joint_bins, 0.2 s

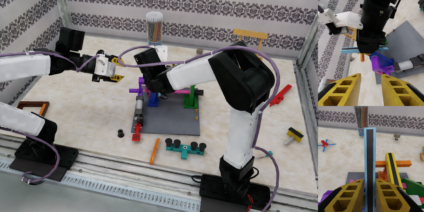R joints 56 96 56 3 42 25, 332 -3 155, 88 13 -45, 16 -99 2, 14. L joints -15 58 34 -8 43 74, 252 110 198, 41 -82 -40, -70 0 -71, 29. Camera -433 -181 755, 69 17 -70, 23 -97 -1

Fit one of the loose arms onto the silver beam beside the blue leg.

126 131 139 108 122 133 0 128 128 128 128 128 128 79
